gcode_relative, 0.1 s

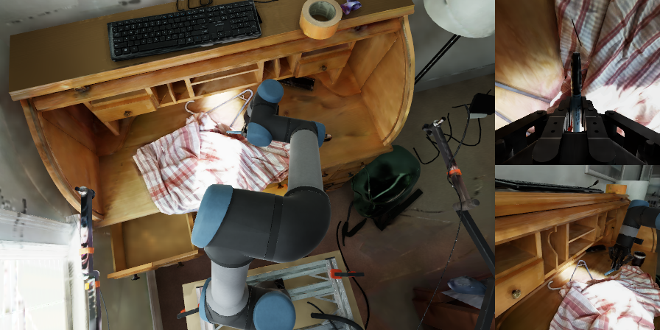R 622 -82 280, 9 27 -96, -94 35 1, 11. Camera 153 36 1260, 32 -9 -94, -26 -96 0

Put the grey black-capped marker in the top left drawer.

G91 G1 X-3.2 Y4.7 Z2.2 A-0.1 B0.1 C-0.7 S0.3
